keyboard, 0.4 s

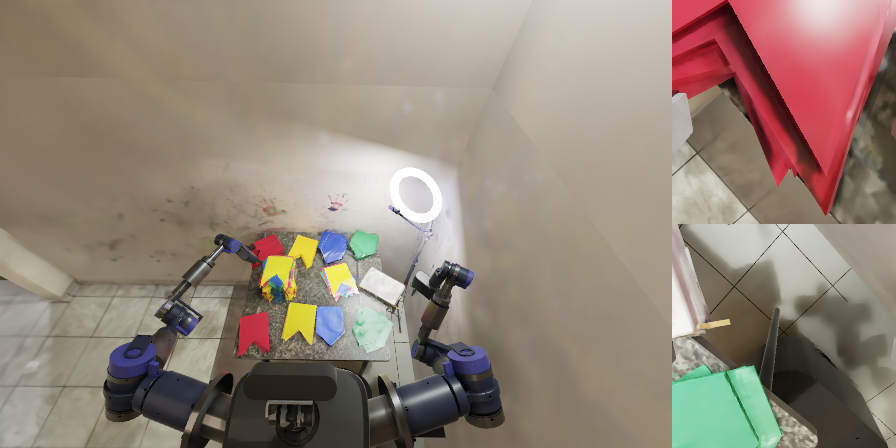R 415 1178 510, 0 100 2, 70 1 -72, 90. L -426 1305 814, 26 92 29, 74 0 -67, 84. Camera 1356, 1 78 63, 100 -2 0

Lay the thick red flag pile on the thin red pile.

L> f7
